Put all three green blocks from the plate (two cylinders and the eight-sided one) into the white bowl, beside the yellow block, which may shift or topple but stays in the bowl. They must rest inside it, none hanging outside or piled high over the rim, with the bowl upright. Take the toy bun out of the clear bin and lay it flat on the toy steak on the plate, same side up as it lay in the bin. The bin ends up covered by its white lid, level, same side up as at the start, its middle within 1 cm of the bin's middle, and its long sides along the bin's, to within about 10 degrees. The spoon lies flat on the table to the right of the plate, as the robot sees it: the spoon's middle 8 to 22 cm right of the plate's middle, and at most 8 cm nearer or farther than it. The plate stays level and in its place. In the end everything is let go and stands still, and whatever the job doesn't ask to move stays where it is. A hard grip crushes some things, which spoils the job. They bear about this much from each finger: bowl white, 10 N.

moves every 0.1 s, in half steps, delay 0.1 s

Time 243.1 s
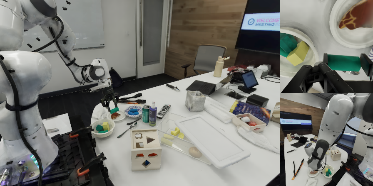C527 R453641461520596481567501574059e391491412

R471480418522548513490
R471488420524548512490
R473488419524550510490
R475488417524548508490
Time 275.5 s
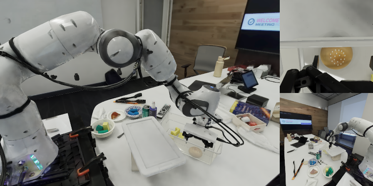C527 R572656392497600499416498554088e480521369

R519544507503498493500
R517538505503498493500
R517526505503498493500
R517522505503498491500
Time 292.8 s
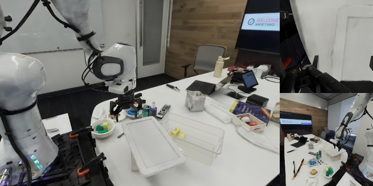C527 R484611392498600498593503537088e422454358

R513492492503502493500
R510492498505500495500
R509492503505500495500
R507492505505500495500
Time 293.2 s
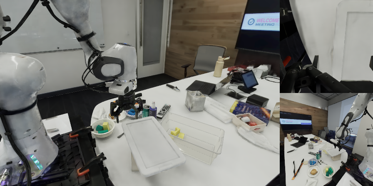C527 R485611390498600497593503536088e422454357

R507492505505500495500
R507492505505500495500
R507494503
R504496501
hold
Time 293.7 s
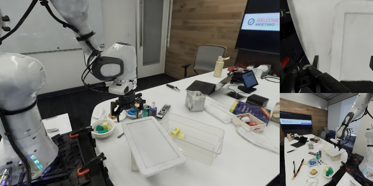C527 R486610390500600499593501536088e422454356

hold
hold
hold
hold
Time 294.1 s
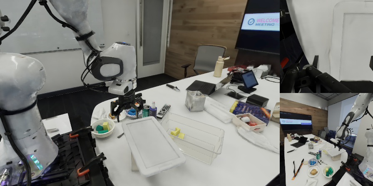C527 R486610390500600500593500536088e422454355

R506510485498500500462
R510520472498500500462
R518534449498500500465
R524548431498500498475
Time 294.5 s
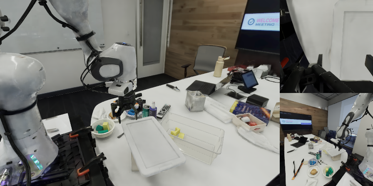C527 R487610389500600501594500535071e422454356

R525562429496500499484
R524570433494498499493
R520570446492496499500
R517556465492496501500
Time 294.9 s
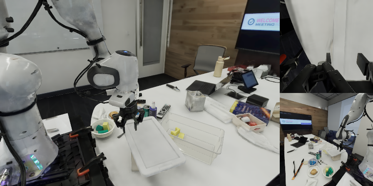C527 R489616379501600503594498533050e426456362

R513552482492496501500
R513548494494496501500
R510546500
R508544501
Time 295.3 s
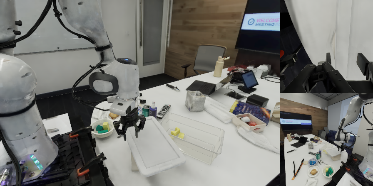C527 R490622375501600501594499534050e431460367

R508542501
R506536501
R507534503
R505534503
